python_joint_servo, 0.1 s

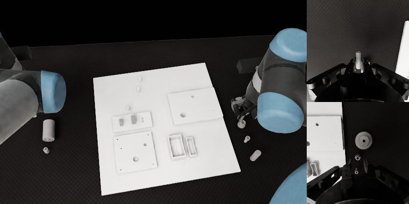R joints -199 -76 119 -133 -90 -27, 507 -277 74, 0 0 -100, 15 -99 0, 33. L joints -186 -73 112 -129 -90 -14, 540 333 82, -1 0 -100, 15 -99 0, 14. Camera 153 -8 760, 50 0 -87, -1 -100 0
right.servo_j([-3.466, -1.330, 2.077, -2.317, -1.567, -0.474])
right.gripper.move(0.033)
left.servo_j([-3.238, -1.268, 1.954, -2.255, -1.571, -0.248])
left.gripper.move(0.014)

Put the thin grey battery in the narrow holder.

left.servo_j([-3.247, -1.279, 1.955, -2.246, -1.571, -0.258])
left.gripper.move(0.000)
